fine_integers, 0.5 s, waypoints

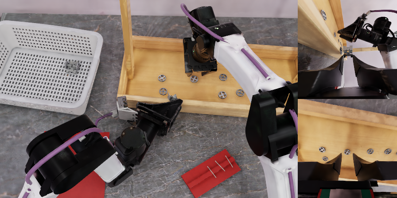R 506 -129 45, 41 6 -91, 10 -99 -2, 39. L 368 -64 77, 90 -44 -2, 1 -2 100, 31. Camera -23 -3 841, 47 2 -88, 3 -100 0
50570,-12935,4528,-30238,-1512,-6479,3894,36790,-6359,7689,14181,8682,8701,3113

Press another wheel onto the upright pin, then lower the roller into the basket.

50575,-12804,3740,-30582,-1544,-6339,3984,36789,-6361,7680,14200,8685,8701,0
